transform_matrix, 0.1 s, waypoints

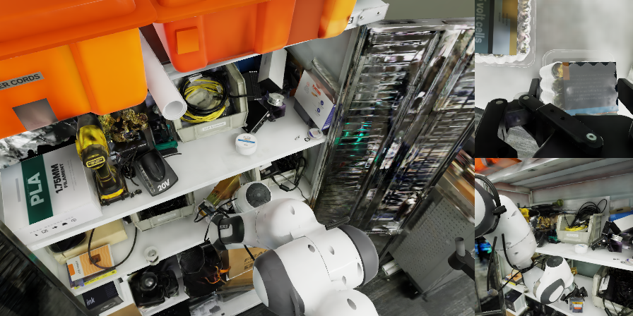R 740 -49 29, 49 -2 -87, 45 -85 27, 87. Camera 95 214 1150, 58 -24 -78, -37 -93 1
matrix: 0.750 0.448 0.487 0.740 0.524 -0.851 -0.025 -0.049 0.404 0.274 -0.873 0.029; gripper: 0.087

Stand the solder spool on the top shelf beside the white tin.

matrix: 0.748 0.446 0.491 0.735 0.522 -0.853 -0.020 -0.050 0.410 0.272 -0.871 0.039; gripper: 0.088
